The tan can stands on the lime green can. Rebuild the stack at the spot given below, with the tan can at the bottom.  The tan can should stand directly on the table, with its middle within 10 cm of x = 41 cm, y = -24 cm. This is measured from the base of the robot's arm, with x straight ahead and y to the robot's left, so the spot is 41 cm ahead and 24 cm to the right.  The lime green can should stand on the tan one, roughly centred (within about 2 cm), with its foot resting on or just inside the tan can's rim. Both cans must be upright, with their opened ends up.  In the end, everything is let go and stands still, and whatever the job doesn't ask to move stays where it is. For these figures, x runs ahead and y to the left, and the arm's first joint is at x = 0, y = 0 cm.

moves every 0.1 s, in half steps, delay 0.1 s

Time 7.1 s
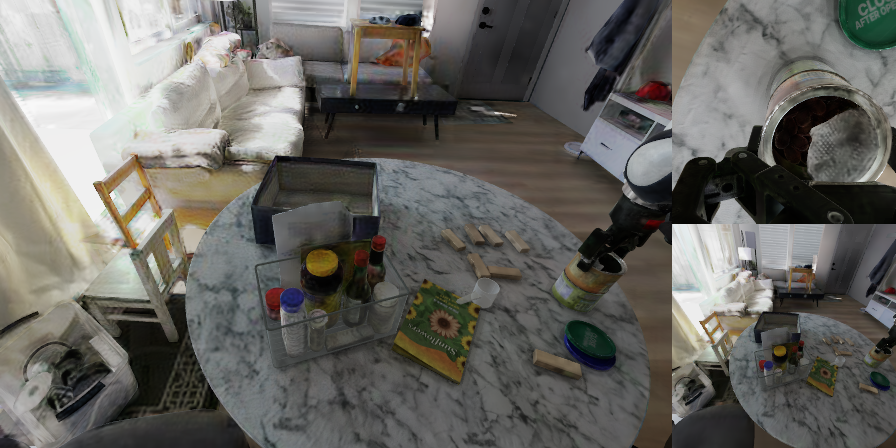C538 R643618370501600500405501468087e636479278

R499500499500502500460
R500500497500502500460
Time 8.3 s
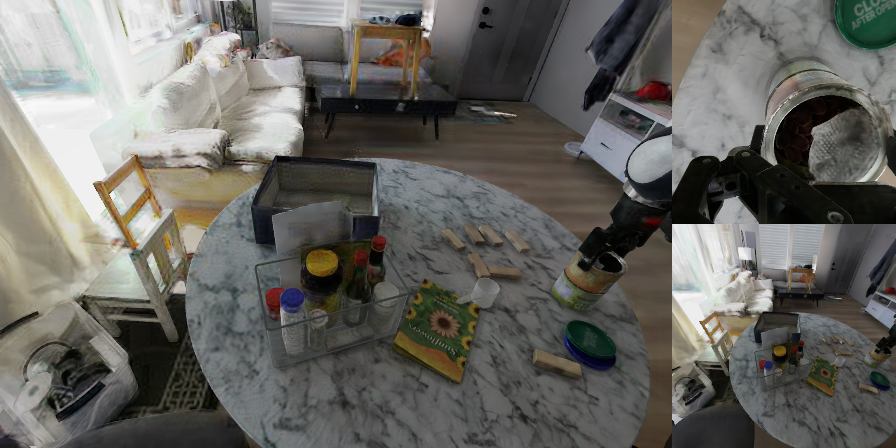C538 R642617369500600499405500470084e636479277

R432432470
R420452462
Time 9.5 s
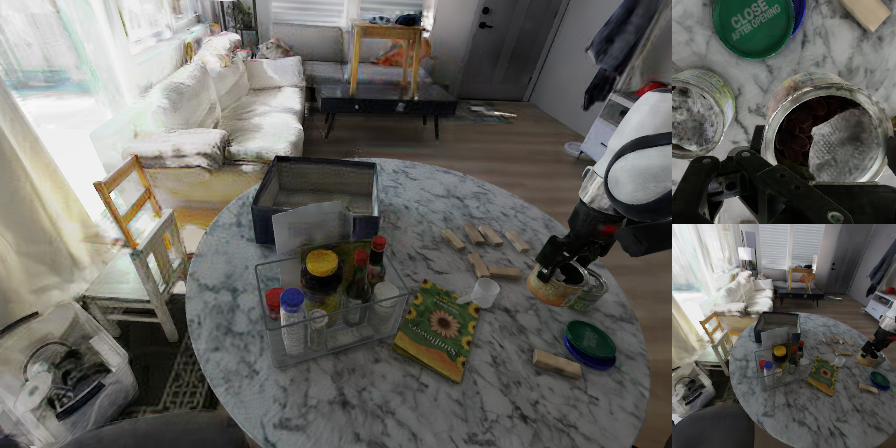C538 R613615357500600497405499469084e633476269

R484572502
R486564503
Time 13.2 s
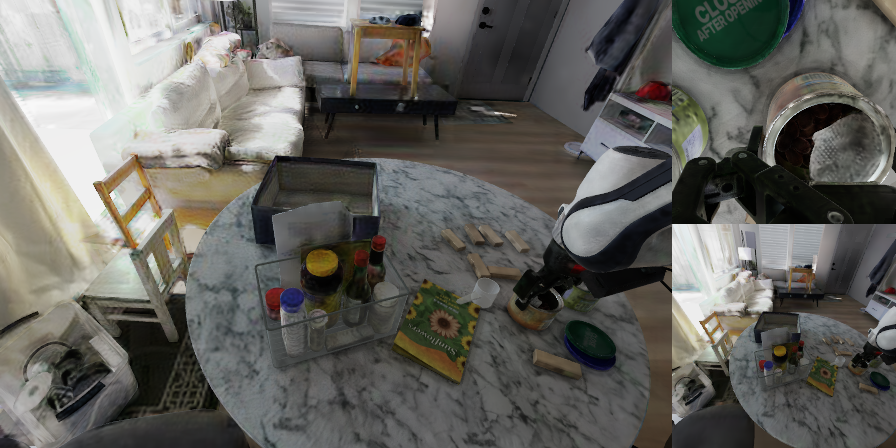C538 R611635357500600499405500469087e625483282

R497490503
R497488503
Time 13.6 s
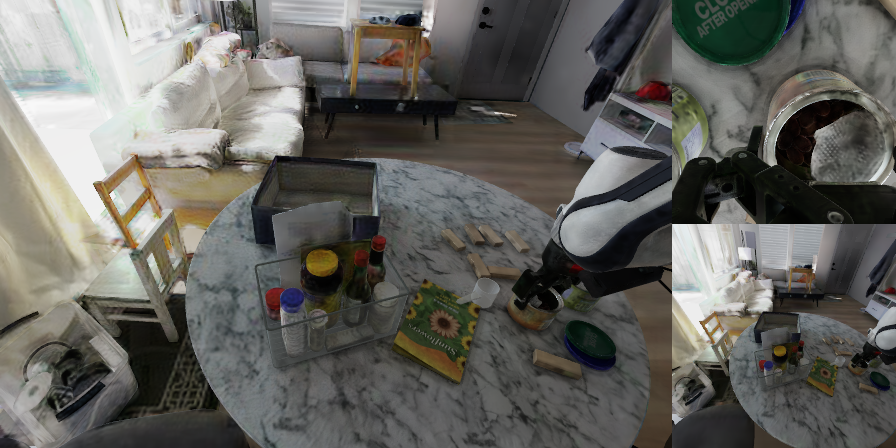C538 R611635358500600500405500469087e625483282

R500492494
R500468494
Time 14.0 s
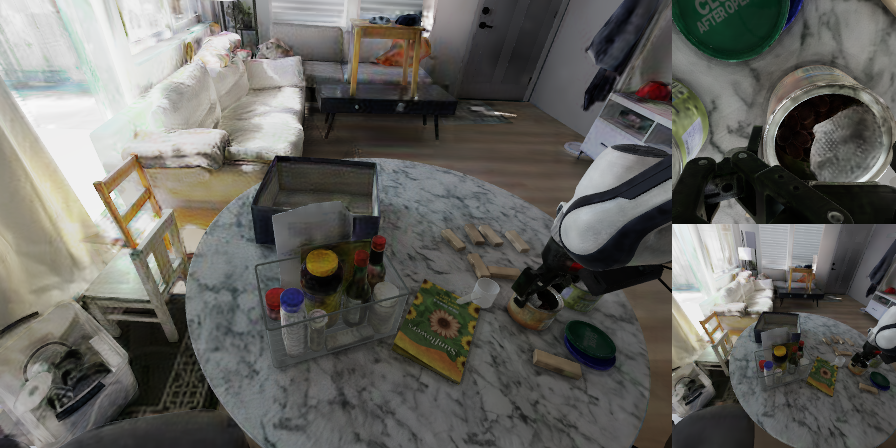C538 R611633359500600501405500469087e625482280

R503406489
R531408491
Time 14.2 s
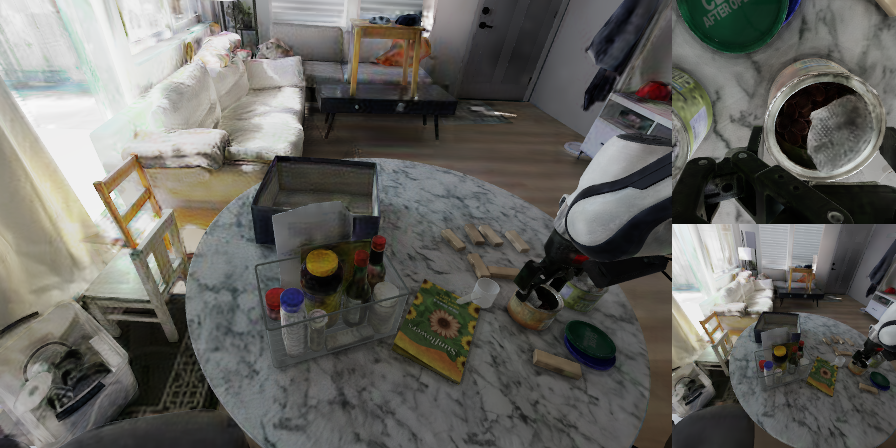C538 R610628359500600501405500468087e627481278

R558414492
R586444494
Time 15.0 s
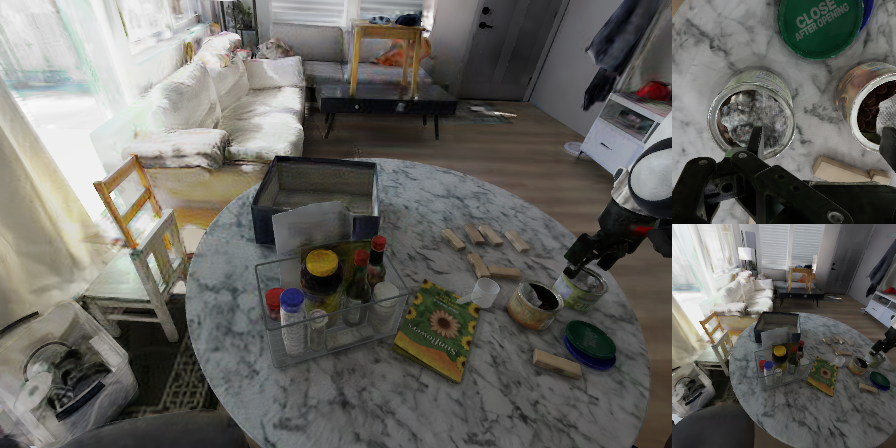C538 R632616362500600501404500470087e636476270

R549512498
R540516496
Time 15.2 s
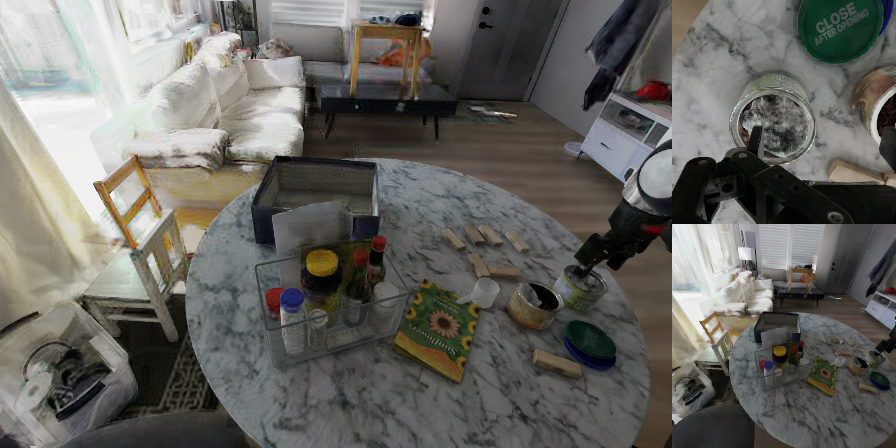C538 R637616362500600501405500470087e637476270

R532518498
R528518499
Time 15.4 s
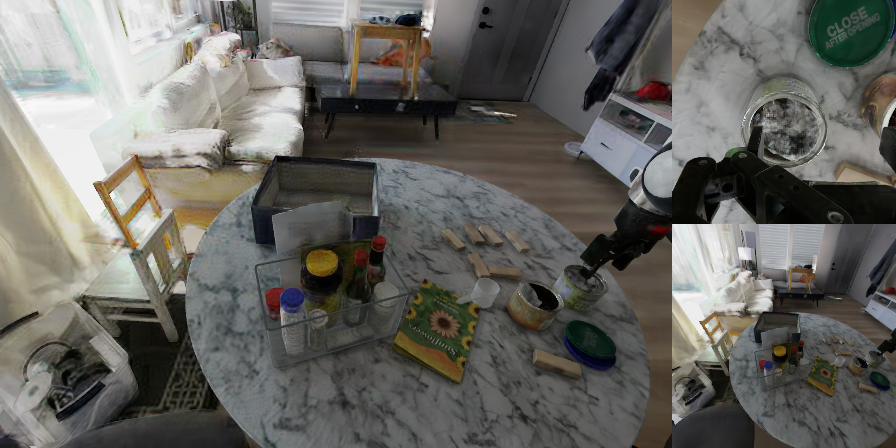C538 R639616362500600501405501470087e638476271

R527518501
R526516502
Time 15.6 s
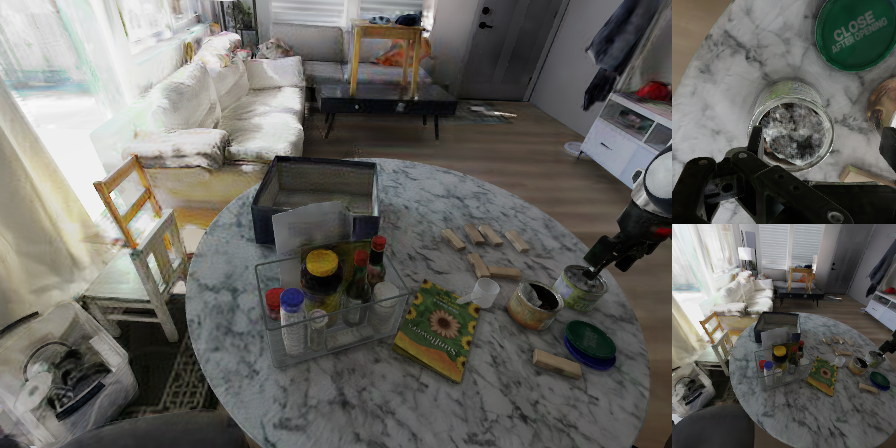C538 R640617362501600501405501469087e638476271

R526516505
R526516508
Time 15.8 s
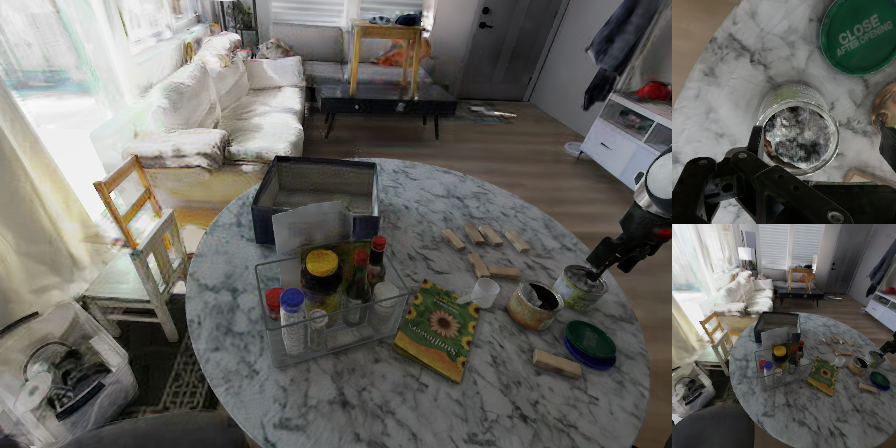C538 R642617362501600500405501469087e638476271

R520514508
R514512508
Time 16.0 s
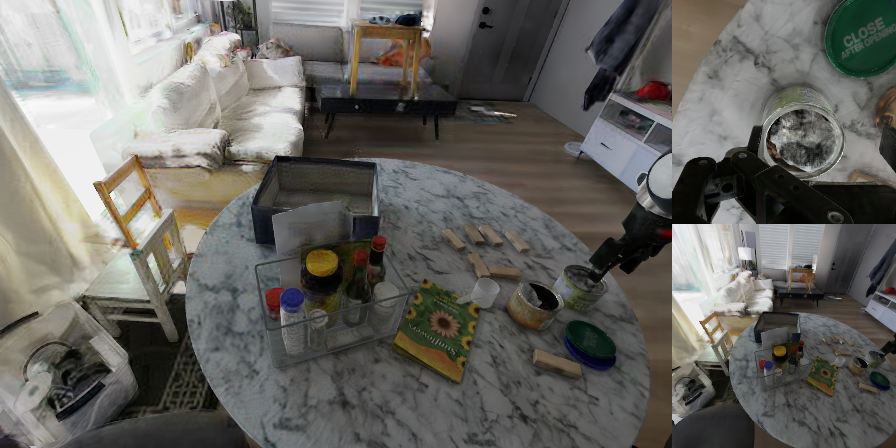C538 R643617362500600500405500469087e638476272

R511510508
R509510508
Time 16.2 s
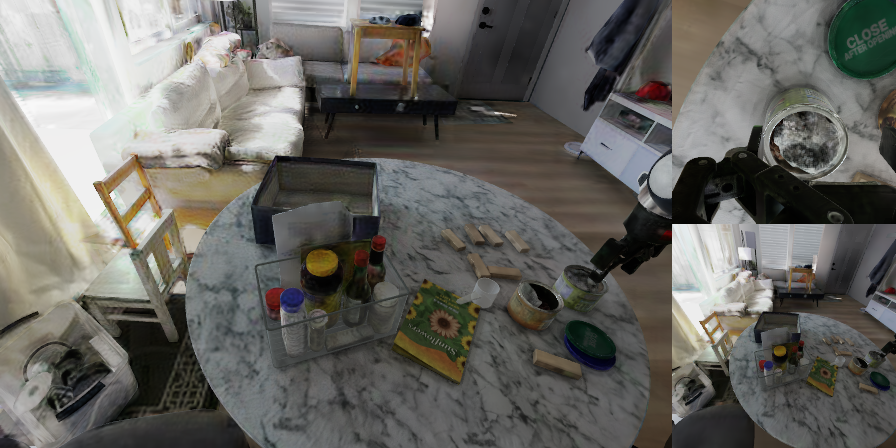C538 R644618362500600500405500469087e638476272

R509510508
R509510508
R509510508
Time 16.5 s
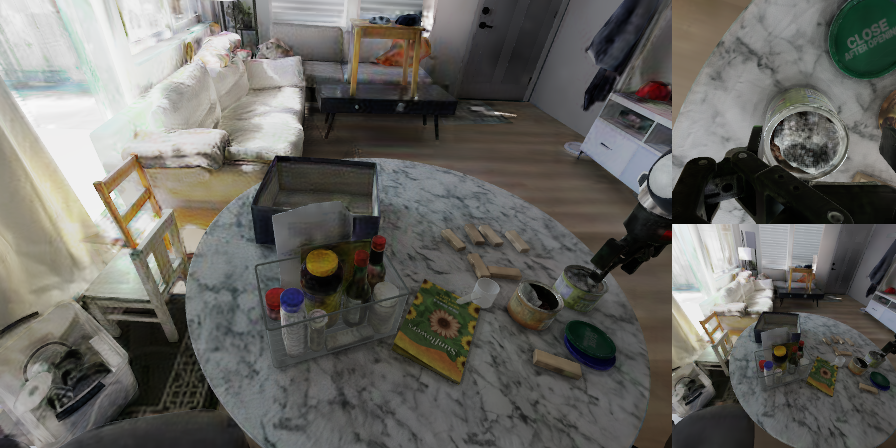C538 R644618362500600500405500469087e638477272

R504508507
R501504504
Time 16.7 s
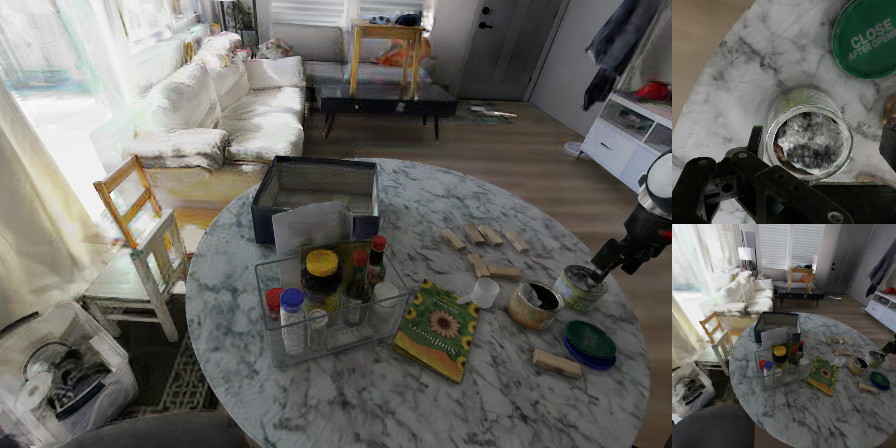C538 R645619362500600499405500469087e638477273

hold
hold
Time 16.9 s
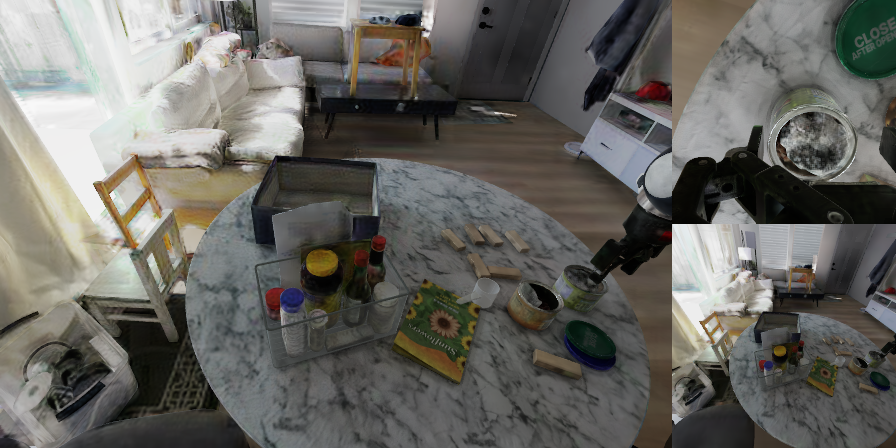C538 R645619363501600499405500469087e638477274

hold
hold
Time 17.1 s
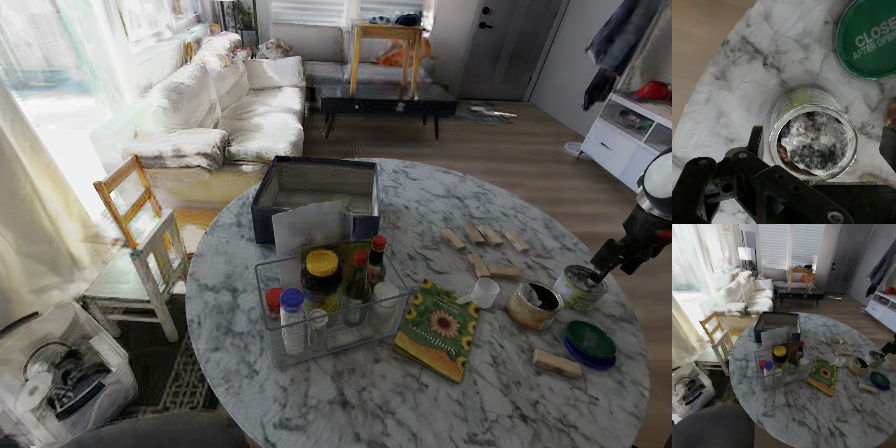C538 R645619363501600499405500469087e637477274

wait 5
R500520497
R501542499
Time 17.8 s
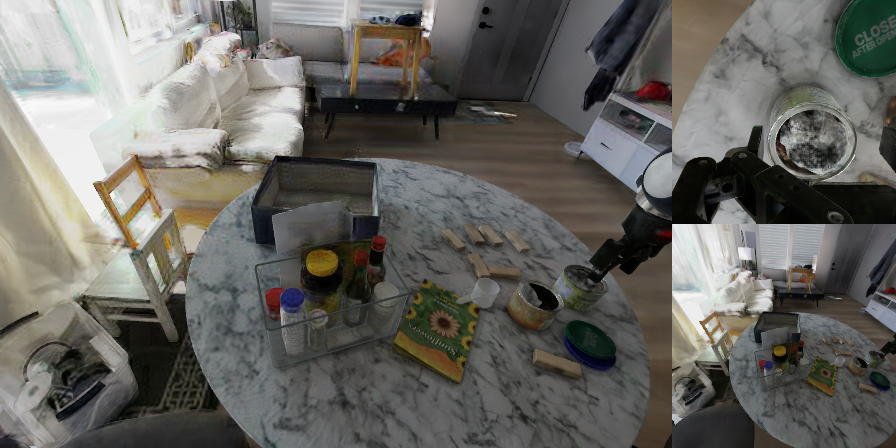C538 R645619363500600500405500469087e637477274

R501566499
R504580499
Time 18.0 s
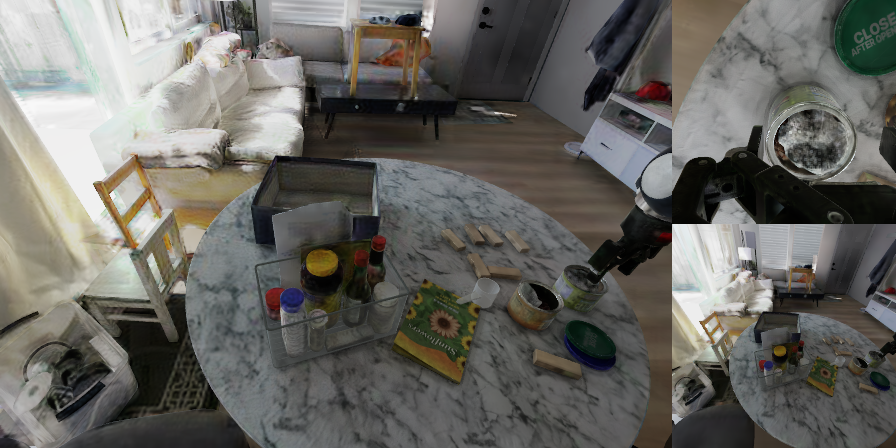C538 R644621363499600500405500470087e637478275

R504568499
R503558506
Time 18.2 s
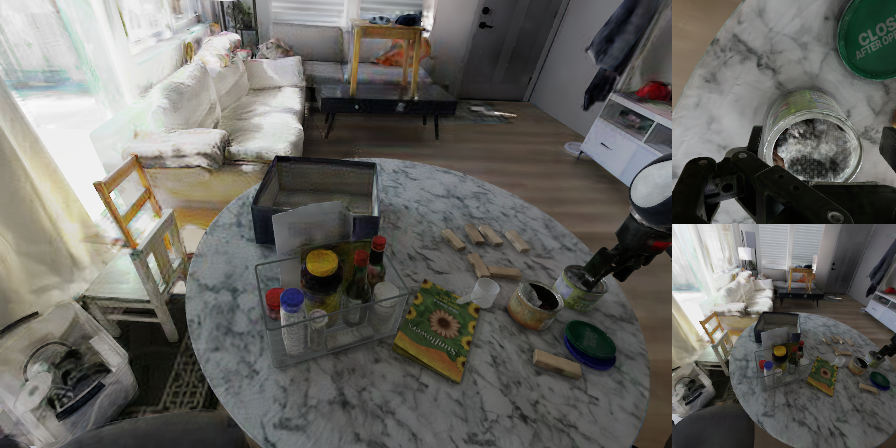C538 R644626363499600500405499470087e636480279

R500546517
R500530520
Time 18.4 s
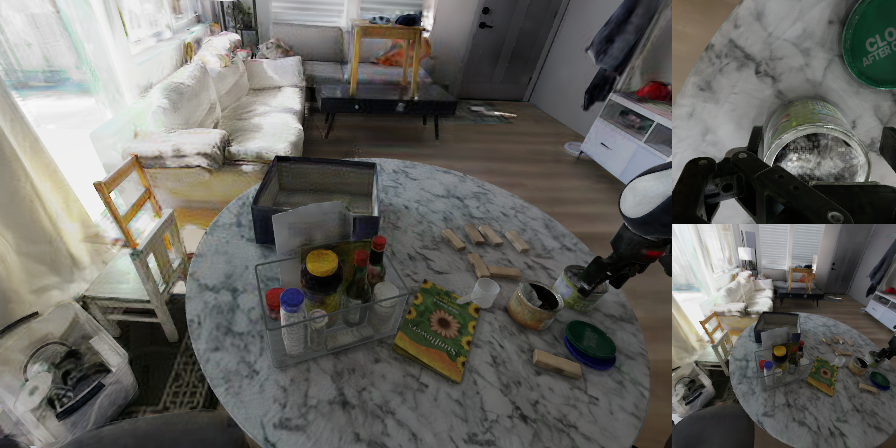C538 R644631362500600500405500470087e634482282

R499520527
R498512528
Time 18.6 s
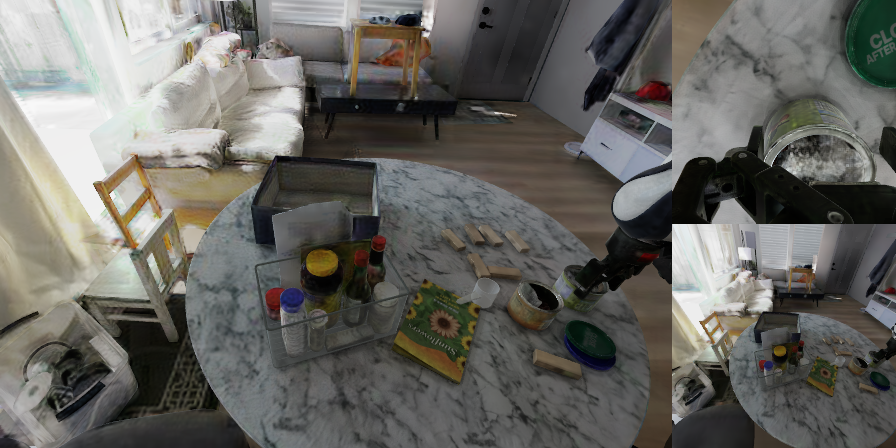C538 R644632363500600500405500470087e634483284

R496508530
R498508523
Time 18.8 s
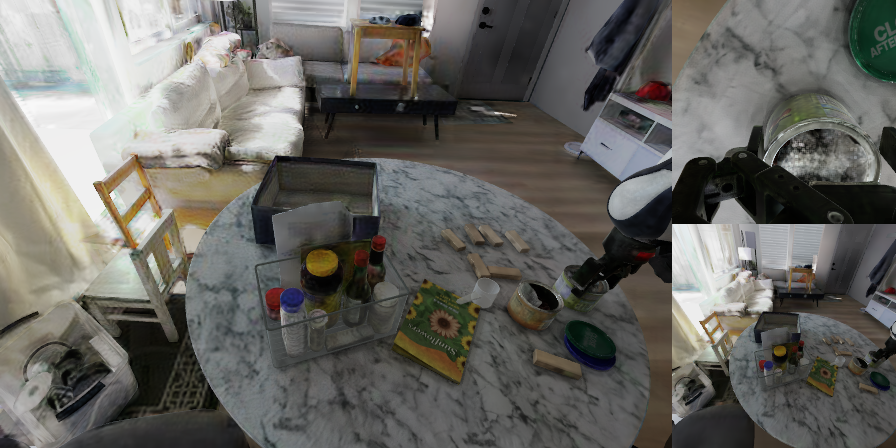C538 R644632365500600500405500470087e633483285

R496508521
R496508518
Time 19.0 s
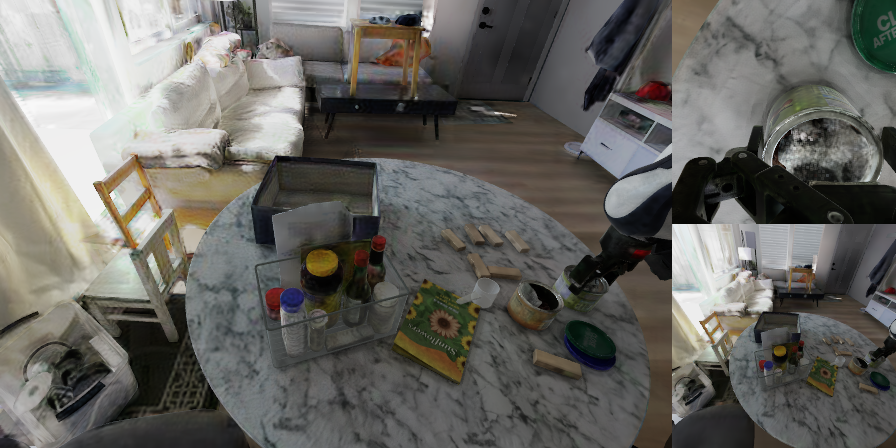C538 R643632367500600501405500469087e633484286

R495506520
R495506520
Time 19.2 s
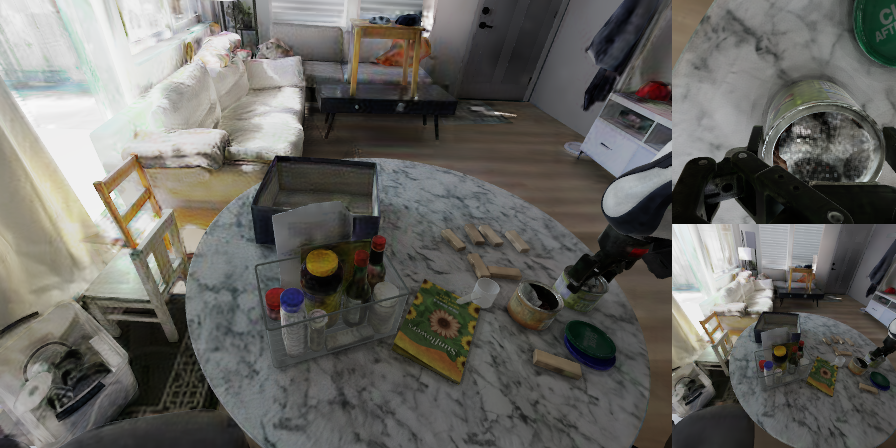C538 R643632368500600501405501469087e633484286

R496506516
R497508509
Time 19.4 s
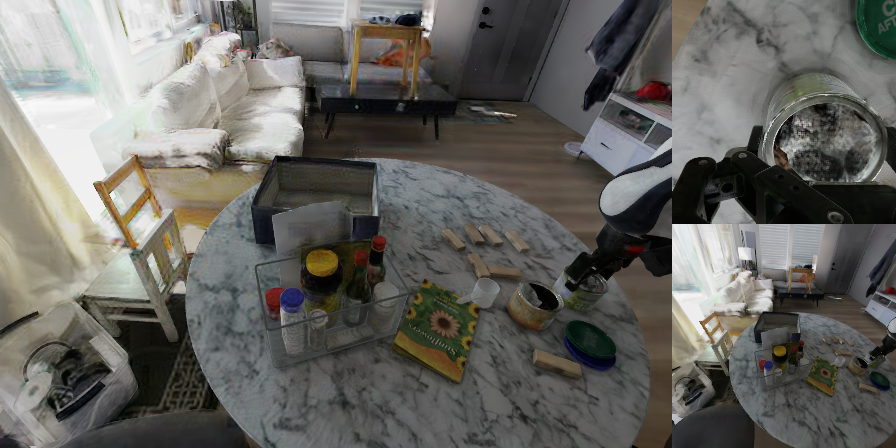C538 R643632369500600502405501469087e632485287

R497508503
R499506501
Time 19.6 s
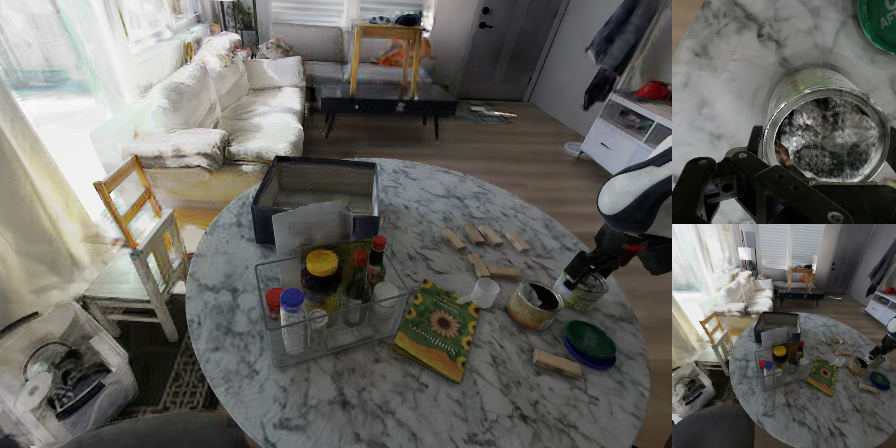C538 R643632370501600502405501469087e632485287

R497506500
R497504500
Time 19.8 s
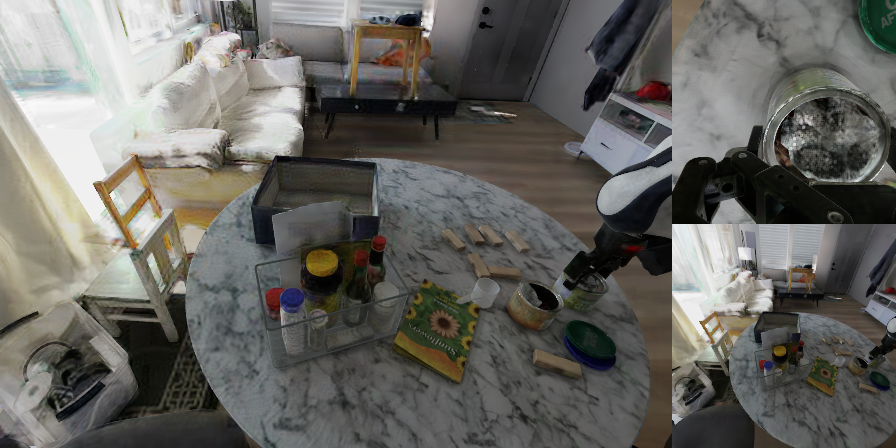C538 R643633370501600502405501469087e632485288

R499504499
hold
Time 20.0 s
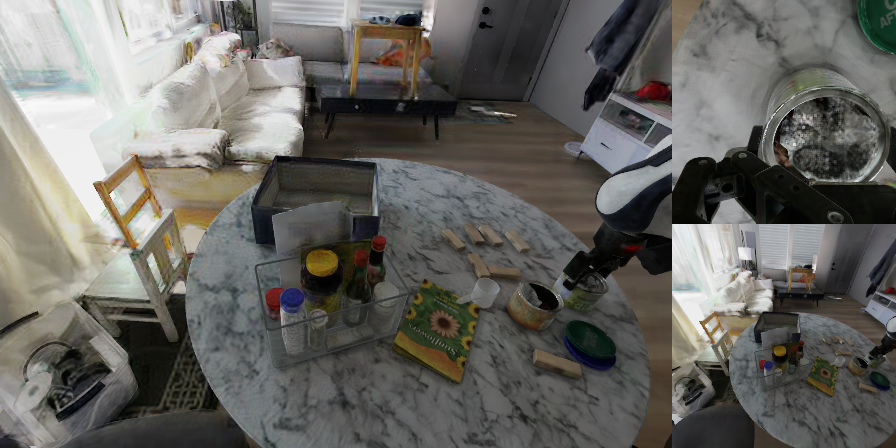C538 R643633370500600501405501469087e632485288

hold
hold
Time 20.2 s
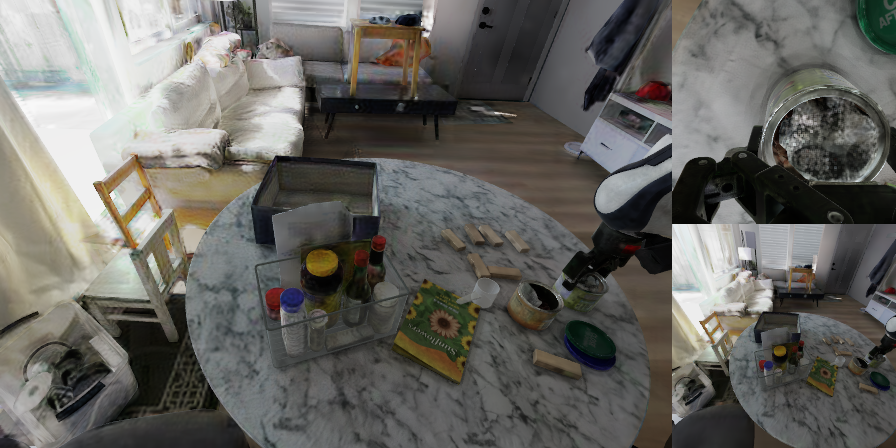C538 R642633370500600500405500469087e632486288

hold
hold
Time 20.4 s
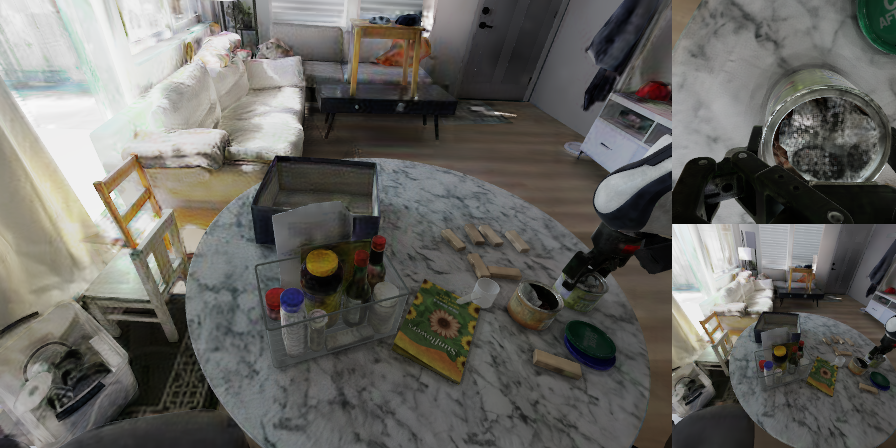C538 R642633370500600499405500469087e632486288

hold
R500498500500500500460
R500498500500500500460
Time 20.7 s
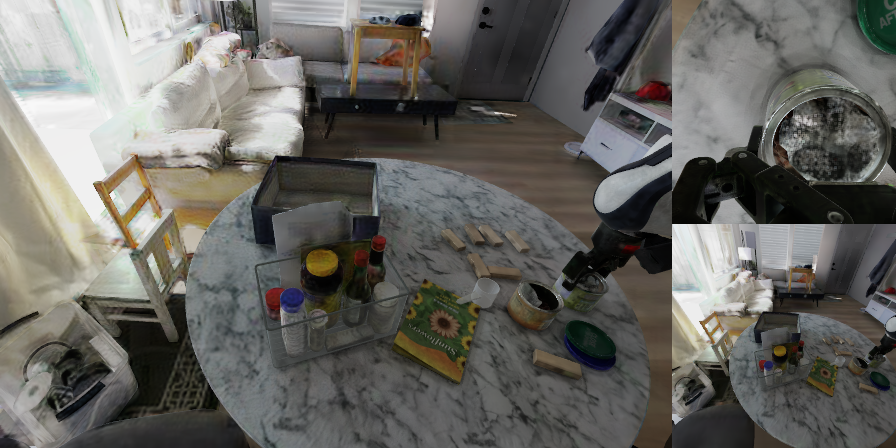C538 R643633370500600499405500469086e632486289

R500500500500500500460
R500500500500500500460
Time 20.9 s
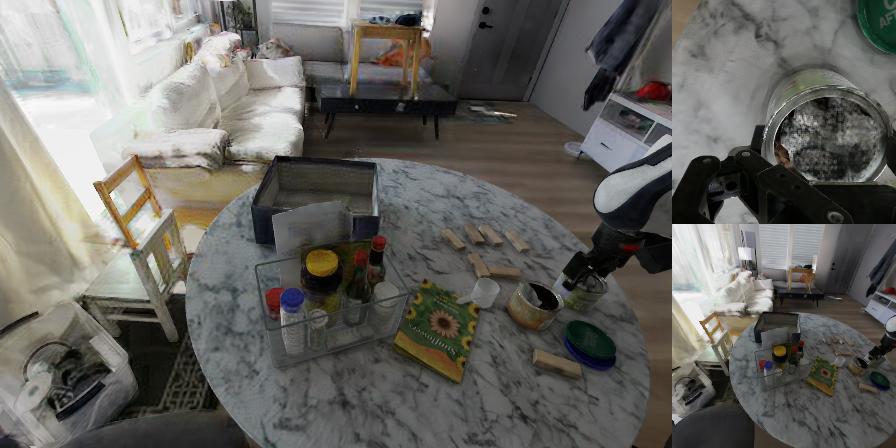C538 R643633370500600499405500469084e632486289

R500500500501500499460
hold
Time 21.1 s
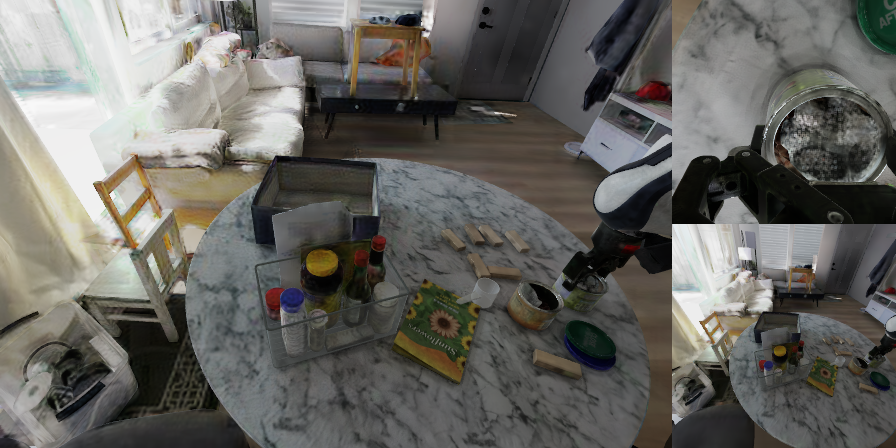C538 R643633370500600499405500469084e632486288

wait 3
R500474500
R500448500
R500402500
R500360497
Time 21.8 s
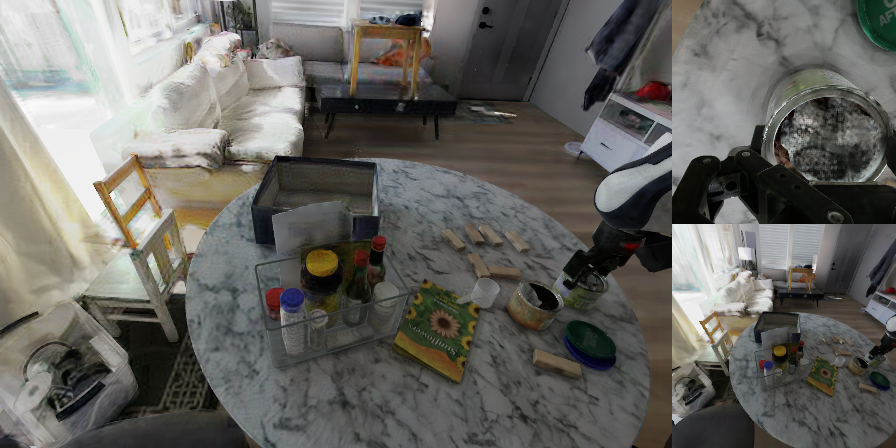C538 R643631371501600500405501470084e632485287

R464352479
R431362462
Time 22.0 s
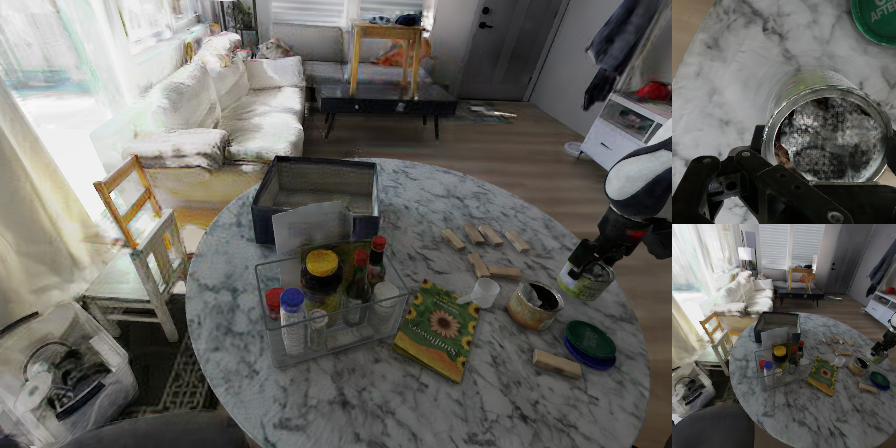C538 R643623372502600500405501469084e633482282

R407404447
R401446438
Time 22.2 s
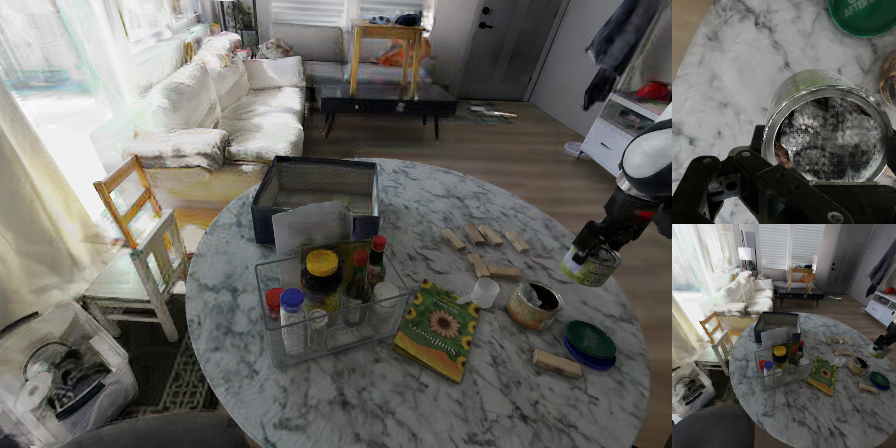C538 R638613371501600500405501470084e635478275

R405476437
R433492446
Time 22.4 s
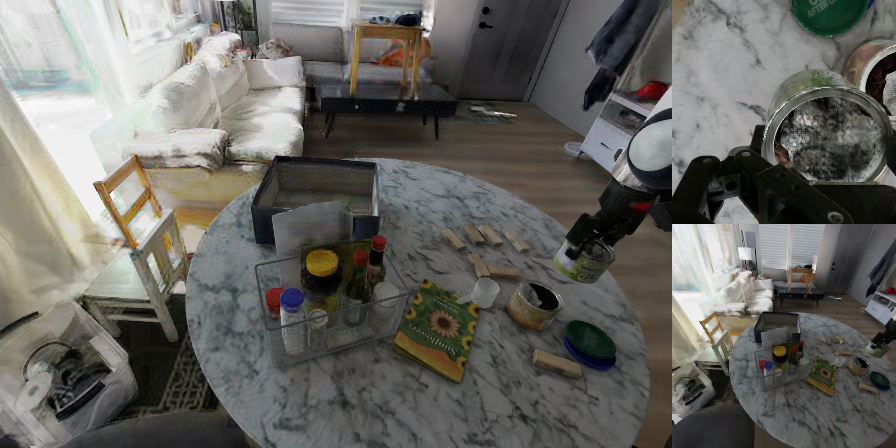C538 R630609368500600500405500470084e636476270

R435500452
R440502456
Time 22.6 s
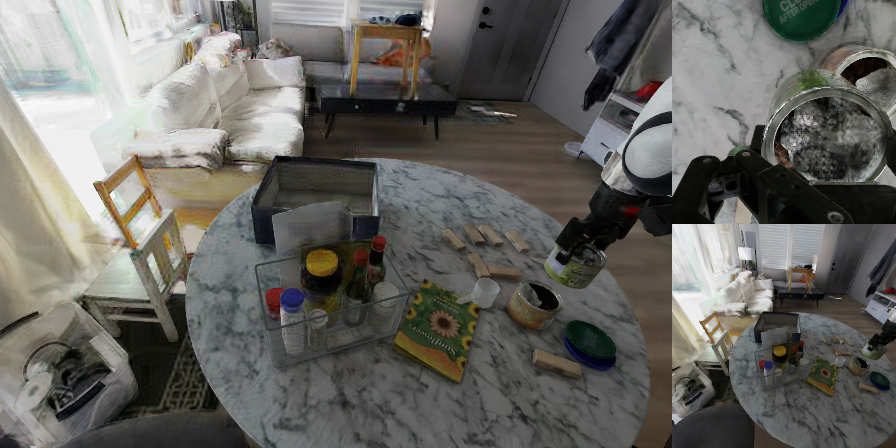C538 R623609364500600500405500470084e636475268

R438504460
R444502466
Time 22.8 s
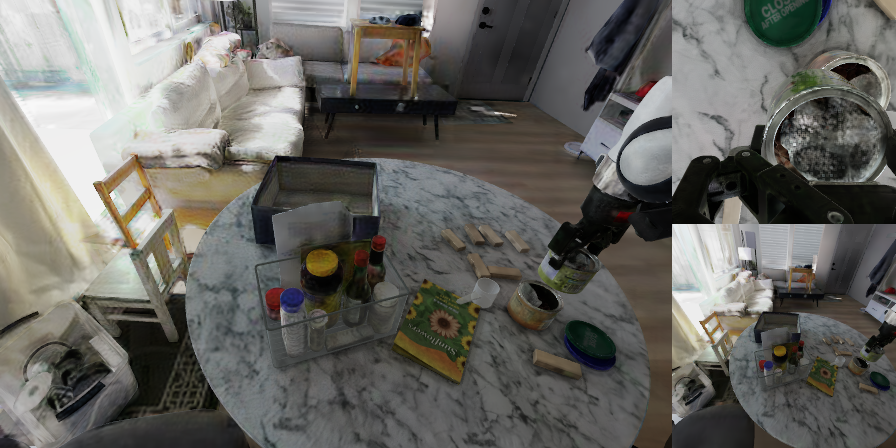C538 R619610362500600498405500470084e635475268

R461498477
R477506483
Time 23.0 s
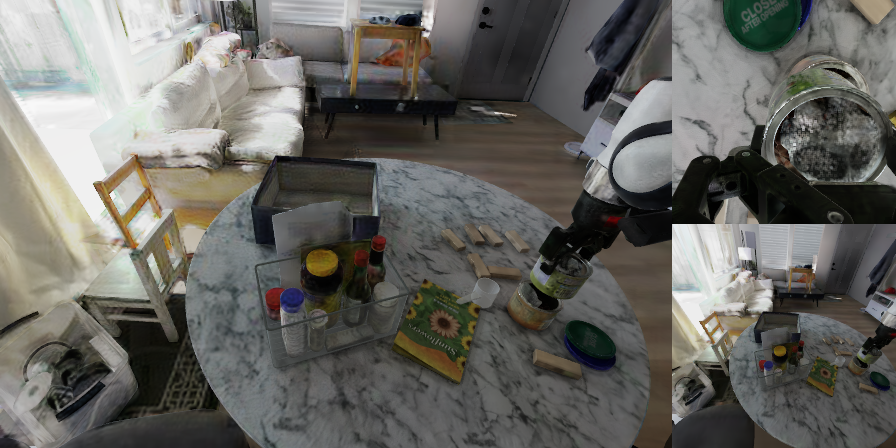C538 R614611359500600498405500470084e634475267

R488512489
R491518492
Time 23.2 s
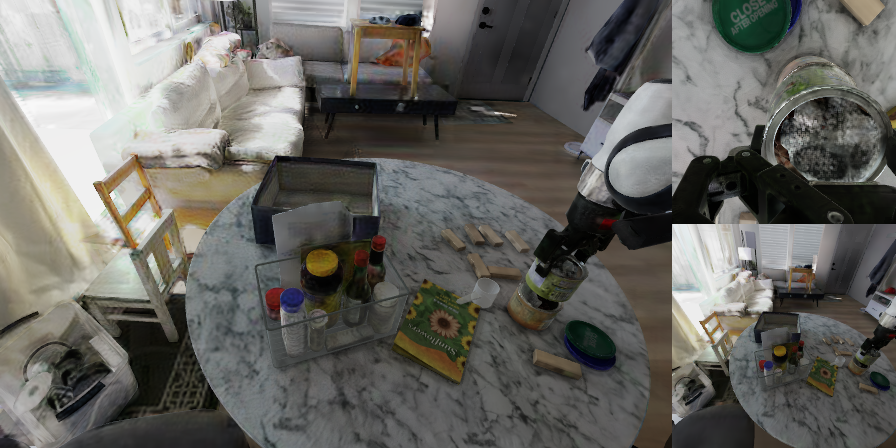C538 R612612358500600498405500470084e634475267

R491520492
R490520496
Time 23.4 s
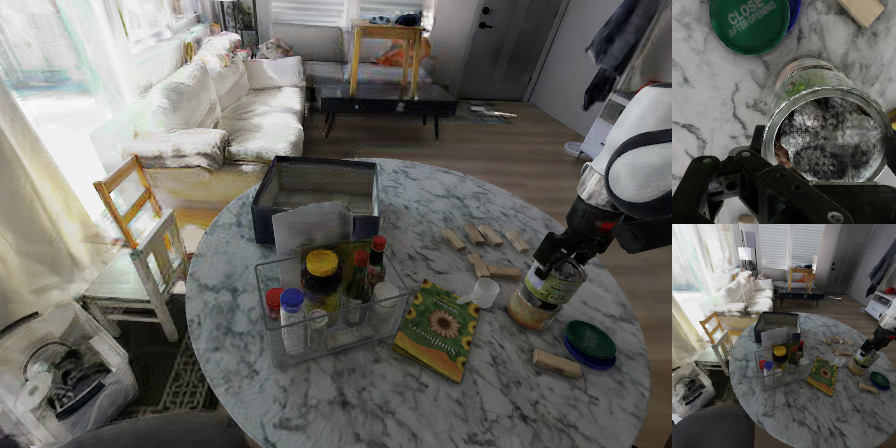C538 R612613357500600498405500470084e634475268

R491518497
R493514499
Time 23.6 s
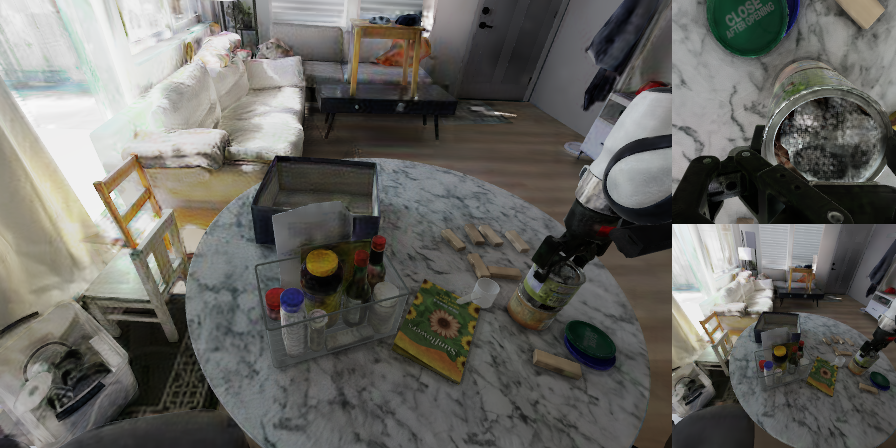C538 R612614357501600498405500469084e633476268

R494512500
R494512500
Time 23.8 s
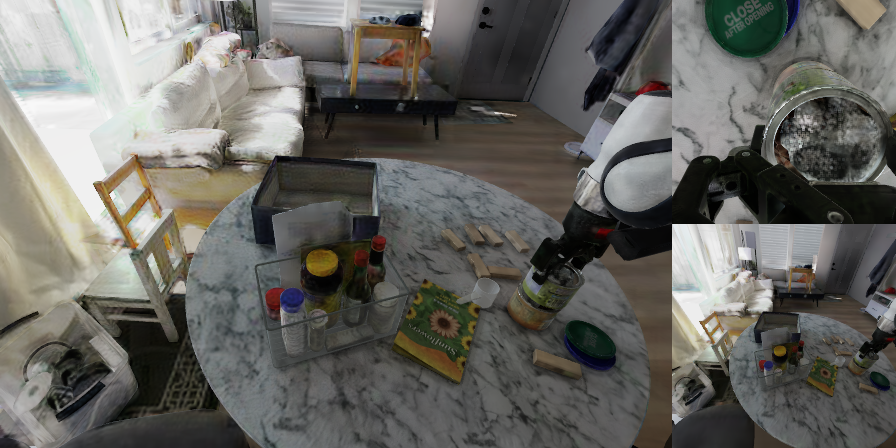C538 R612615357501600498405500469084e633476268

R494512500
R494512500
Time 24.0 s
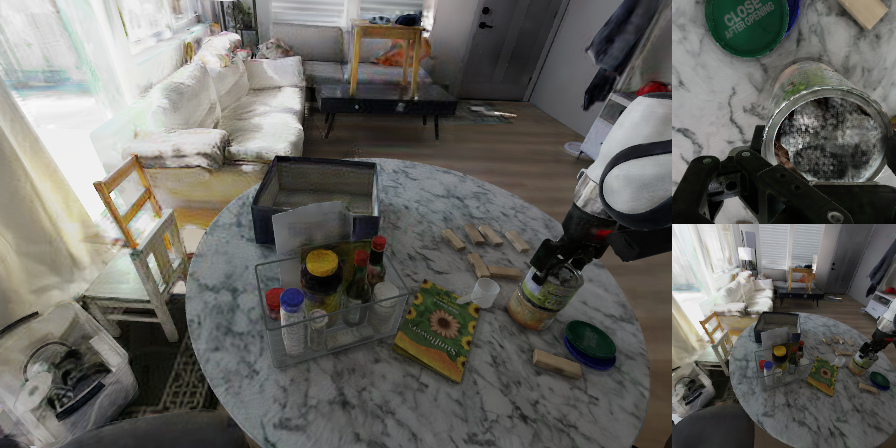C538 R612616357501600498405501469084e633476269

R493512502
R493512502
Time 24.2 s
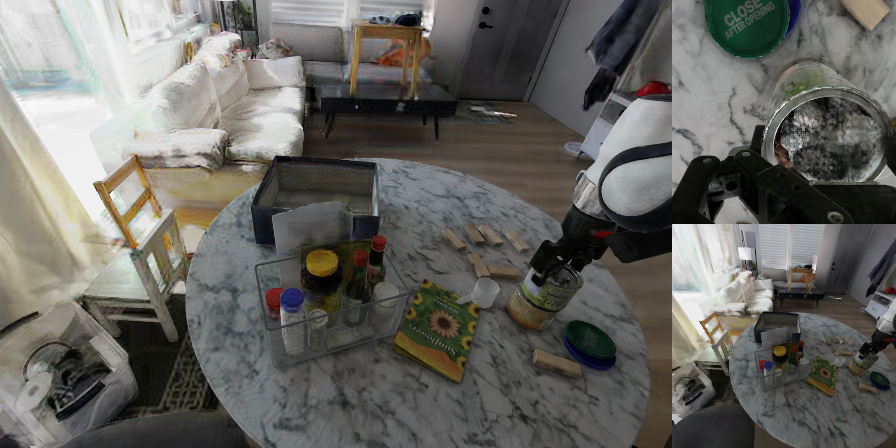C538 R612616357501600498405501469084e632476269

R492508500
R492506500
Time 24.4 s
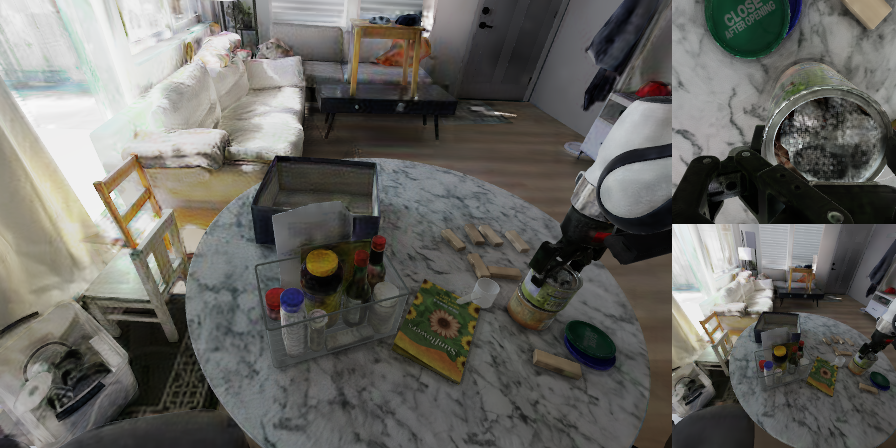C538 R612617357502600498405501469084e632476270

R492504500
R492504500
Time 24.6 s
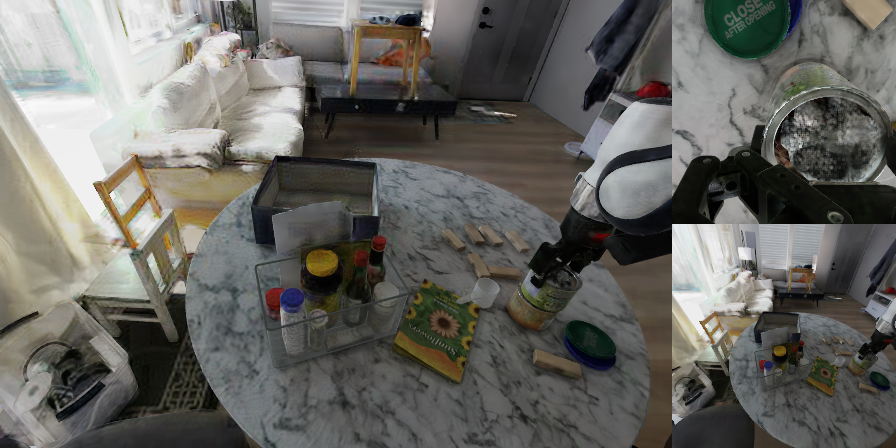C538 R612617357502600498405501469084e632476270

R492502500
R493502499
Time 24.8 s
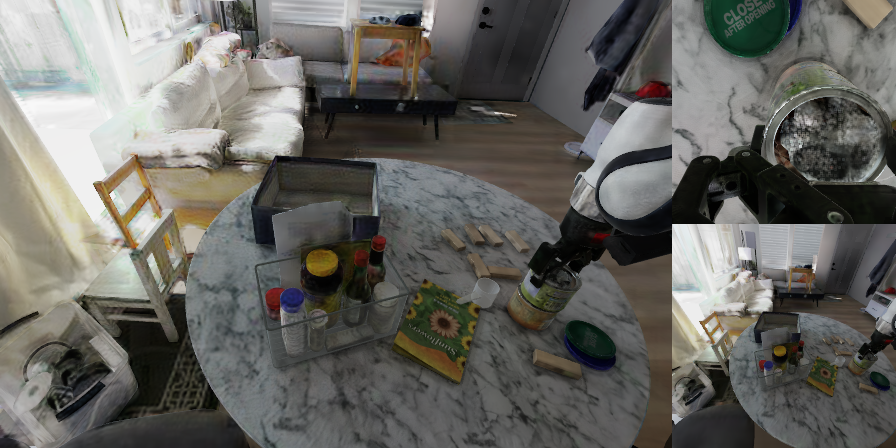C538 R612617357502600499405501469084e632476270

R496502499
hold
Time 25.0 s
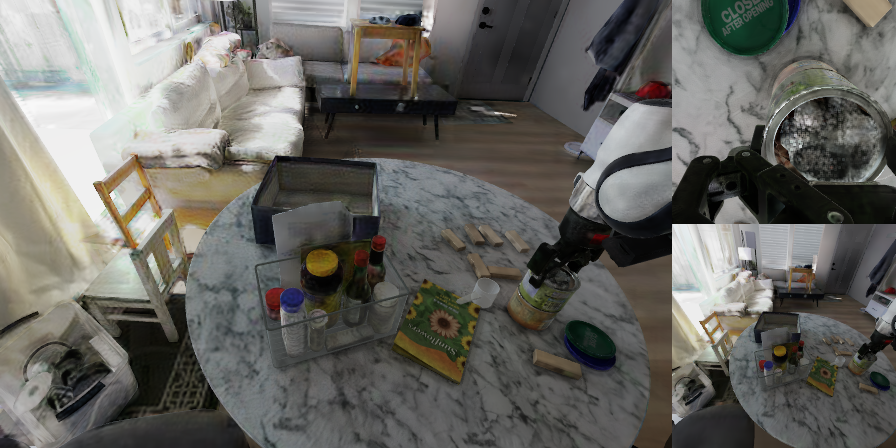C538 R611618357501600500405501469084e632476270

hold
hold
